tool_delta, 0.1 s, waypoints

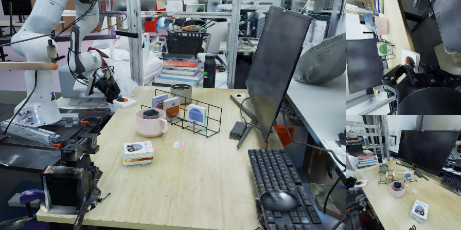R -283 558 1537, 69 49 -53, -38 87 30, 28. Camera 569, 0 38 92, 100 0 0

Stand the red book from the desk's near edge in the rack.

R508480496499500499472
